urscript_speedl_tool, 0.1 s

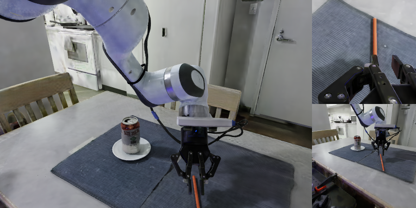R 103 431 393, -3 69 -72, -100 -2 3, 24. Camera 487, 0 43 90, 100 0 0

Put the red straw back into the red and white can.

speedl(in_tool([-0.020, -0.004, 0.023, 0.00, 0.00, 0.00]), a=5)
rq_move(179)
